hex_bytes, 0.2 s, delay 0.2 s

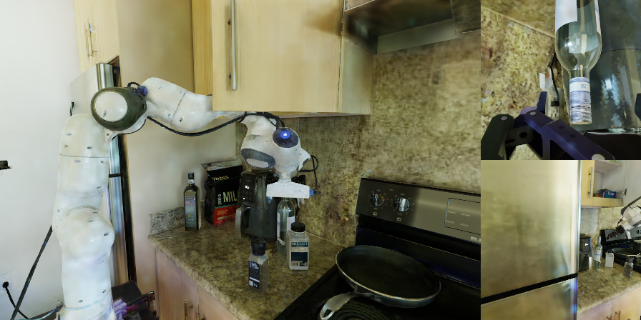R 177 252 909, 16 66 74, -98 -1 22, 87. Camera 546, 0 14 99, 100 1 0

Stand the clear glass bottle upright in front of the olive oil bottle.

80380180680080080000E
